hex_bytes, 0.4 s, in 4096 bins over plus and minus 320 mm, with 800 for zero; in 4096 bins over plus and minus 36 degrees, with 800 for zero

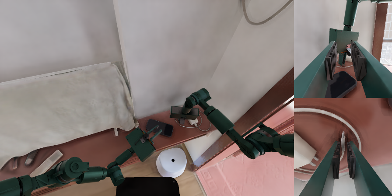R 210 811 450, 4 97 24, -99 1 12, 12. L 55 704 325, 79 -22 57, 59 1 -81, 22. Base. Camera 832, -1 79 61, 100 1 0

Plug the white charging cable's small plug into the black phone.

7EC7FE807800800800FFF800800800800800800BB0800800800
